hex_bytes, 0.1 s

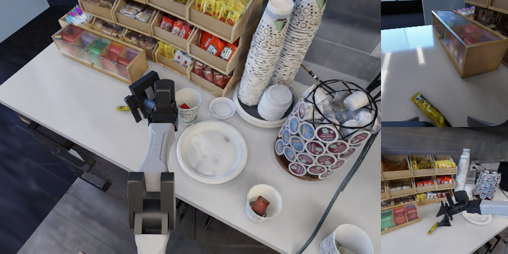R -179 732 557, -66 34 67, 71 0 71, 73. Camera 769, 0 85 53, 100 0 0

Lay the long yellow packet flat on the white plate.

7E77F282A81380E80A055
